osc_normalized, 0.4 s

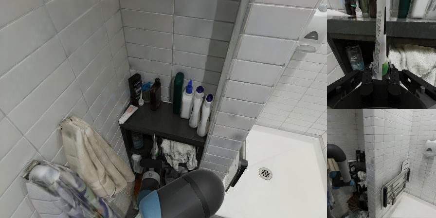R 595 423 29, 94 1 -34, 1 -100 0, 34. Camera 94 332 924, 67 7 -74, 10 -99 0

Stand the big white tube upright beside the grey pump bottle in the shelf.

[0.039, 0.167, -0.431, 0.000, 0.000, 0.000, 1.00]
